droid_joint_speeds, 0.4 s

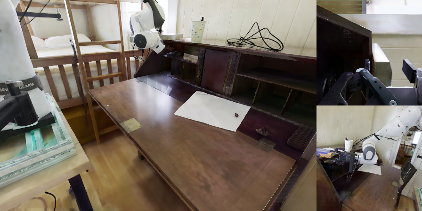R joints 5 34 2 -105 151 127 -72, 802 185 276, 86 51 0, 0 0 100, 60. Camera 41 -679 354, 57 67 -47, 76 -65 0

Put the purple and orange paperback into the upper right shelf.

[0.00, 0.08, -0.01, 0.14, -0.03, 0.05, 0.04, 0.32]
